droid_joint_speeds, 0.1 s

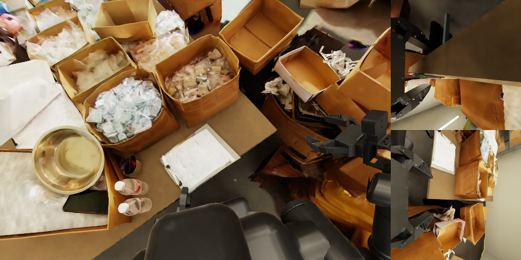R joints 37 -26 -78 -151 -27 70 70, 264 -443 242, 75 31 -59, 38 -92 0, 94. L joints 55 1 -10 -117 73 10 -25, 229 64 -22, 91 -39 -14, 13 -5 99, 94. Camera 147 -63 861, 36 1 -93, -29 -95 -12

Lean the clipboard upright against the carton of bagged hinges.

[0.00, 0.00, 0.00, 0.00, 0.00, 0.00, 0.00, 0.00, -0.27, 0.32, -0.23, 0.43, 0.20, -0.36, -0.11, 0.00]
